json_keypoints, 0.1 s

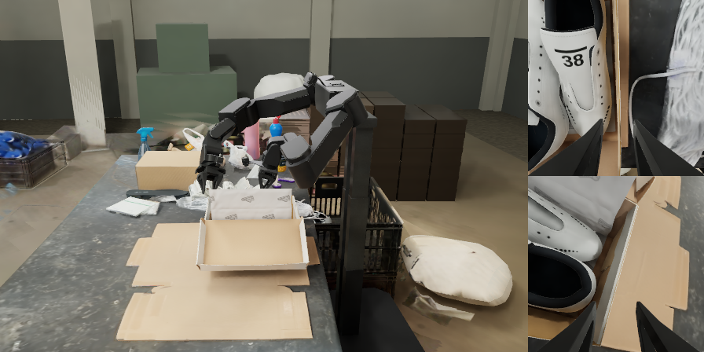R 511 215 159, 10 70 -70, 93 19 32, 37. L 308 200 160, 24 -6 -97, -13 -99 2, 29. Camera 484 1844 811, -10 -93 -34, -99 11 0
{"right": {"points": [499.6, 130.1, 243.1, 484.7, 209.1, 149.5, 537.6, 220.2, 167.8]}, "left": {"points": [278.3, 206.9, 276.1, 304.3, 175.9, 160.5, 310.9, 224.5, 159.4]}}

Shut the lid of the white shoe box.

{"right": {"points": [497.9, 102.7, 262.6, 481.1, 182.1, 168.6, 542.1, 190.5, 186.7]}, "left": {"points": [246.6, 242.5, 278.1, 279.1, 210.6, 165.0, 286.1, 253.3, 163.3]}}
